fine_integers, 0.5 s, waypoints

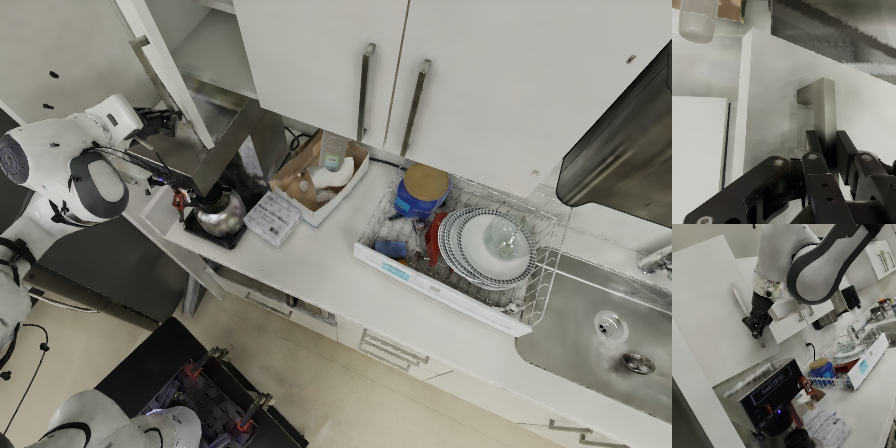R 551 364 567, 78 26 -56, -31 95 1, 17. Camera 338 -293 1185, 34 29 -89, 64 -77 -1
55135,36398,56709,-3294,21501,1929,1686

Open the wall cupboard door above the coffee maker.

46818,41184,56944,-2561,20568,1573,14
